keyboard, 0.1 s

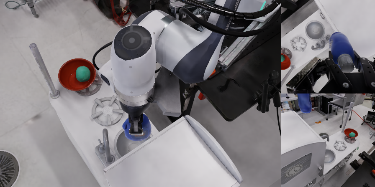R -11 869 368, 2 100 -3, 2 -3 -100, 42. Camera 1381, 0 89 46, 100 0 0

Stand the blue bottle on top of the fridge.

> d15 f2 s19 x40
